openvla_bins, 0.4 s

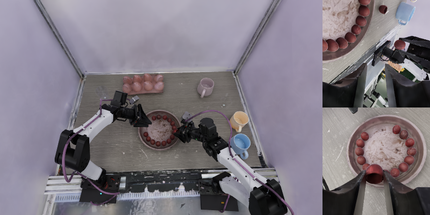R 82 126 897, -80 -21 56, 53 -67 52, 30. L -73 83 922, 82 21 53, 56 -52 -65, 32. Camera 1002, 0 -50 -86

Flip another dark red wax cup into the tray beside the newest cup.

102 114 118 157 87 137 68 142 123 113 128 181 117 91
